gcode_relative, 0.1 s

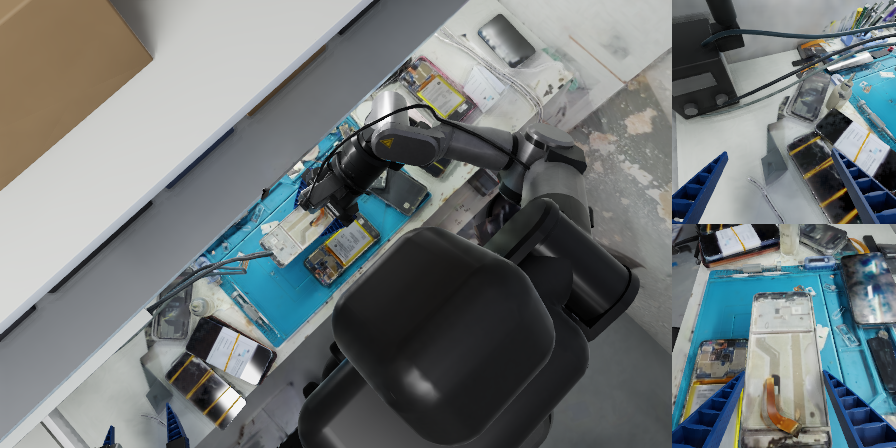R 305 -60 62, 3 70 -71, 100 -4 0, 76. L 235 414 155, 74 -31 -60, -38 -93 2, 101. Camera 152 15 1051, 11 -10 -99, -69 -72 0

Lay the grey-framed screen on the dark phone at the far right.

T1 G91 G1 X-0.8 Y-15.2 Z9.1 A-0.2 B0.0 C-2.4 S61.5
